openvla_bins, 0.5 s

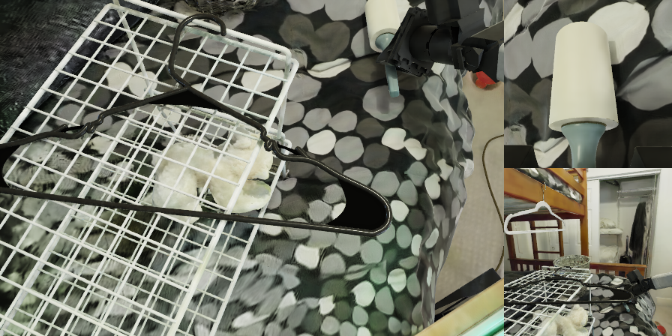R 253 -201 867, -25 -31 92, 89 30 34, 19. Camera 1074, 0 -42 -91

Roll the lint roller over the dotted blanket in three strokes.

183 132 128 126 129 128 0
